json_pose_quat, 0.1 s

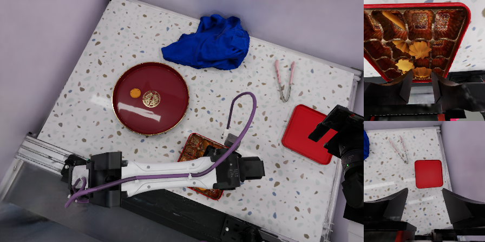R 362 -348 262, 75 -24 -61, -19 -97 15, 89. L 152 -95 73, 8 -1 -100, -9 -100 0, 45. Camera 153 0 757, 20 8 -98, 35 -94 0
{"right": {"position": [0.362, -0.348, 0.262], "rotation": [0.107, 0.897, -0.054, 0.426], "gripper": 0.089}, "left": {"position": [0.152, -0.095, 0.073], "rotation": [0.003, 0.998, -0.047, 0.042], "gripper": 0.045}}

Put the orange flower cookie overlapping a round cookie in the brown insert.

{"left": {"position": [0.153, -0.095, 0.078], "rotation": [0.003, 0.998, -0.040, 0.051], "gripper": 0.000}}
